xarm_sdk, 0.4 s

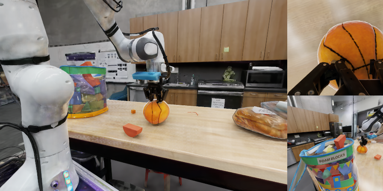R 431 -131 89, 0 0 -100, 11 99 0, 38. Camera -163 -464 283, 81 55 -20, 56 -83 -2
arm.set_servo_cartesian([431.5, -131.0, 89.4, 179.8, 0.2, 173.6])
arm.set_gripper_position(363)

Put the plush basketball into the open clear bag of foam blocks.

arm.set_servo_cartesian([429.4, -129.5, 107.9, 179.8, -0.2, 173.5])
arm.set_gripper_position(1)
